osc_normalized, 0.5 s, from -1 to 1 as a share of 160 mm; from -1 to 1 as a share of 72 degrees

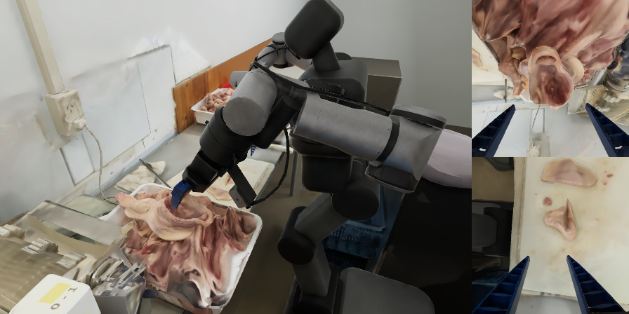R 276 -14 99, -10 32 -94, 99 9 -7, 54. L 209 486 281, 50 -3 -87, 5 100 0, 100. Camera -89 910 677, 34 -78 -52, -92 -40 0

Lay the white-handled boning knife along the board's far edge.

[-0.031, -0.111, 0.111, -0.034, -0.009, 0.113, 0.15, -0.001, -0.003, 0.086, 0.001, 0.001, 0.000, -1.00]
